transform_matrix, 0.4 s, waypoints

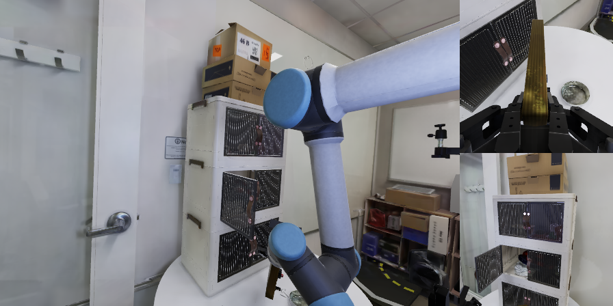R 536 94 247, 59 -52 -62, -73 -67 -13, 25. Camera 92 558 623, 86 -50 -3, -50 -86 5
matrix: 0.347 -0.731 0.588 0.536 -0.534 -0.669 -0.517 0.094 0.771 -0.135 -0.622 0.247; gripper: 0.025

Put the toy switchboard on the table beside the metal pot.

matrix: 0.293 -0.808 0.512 0.522 -0.438 -0.589 -0.680 0.147 0.850 -0.025 -0.526 0.185; gripper: 0.000
